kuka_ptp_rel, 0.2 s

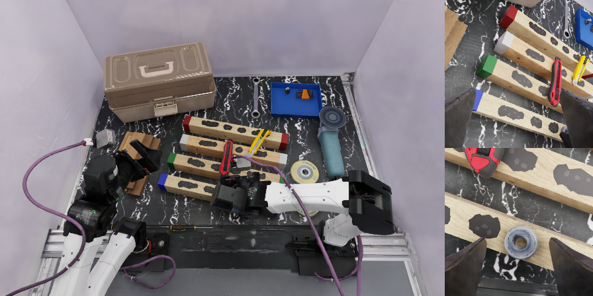R joints 78 88 55 -39 42 64, 153 -26 94, 71 9 -70, 12 -99 0, 69. L joints -14 23 43 -41 -5 -36, 198 250 253, 92 -14 -36, 7 -85 52, 91. Camera -179 11 947, 51 2 -86, 1 -100 -2

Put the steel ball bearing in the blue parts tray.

R: PTP_REL {A1 0.10, A2 0.37, A3 -0.31, A4 0.07, A5 0.30, A6 -0.02}
R: GRIP(69.6)
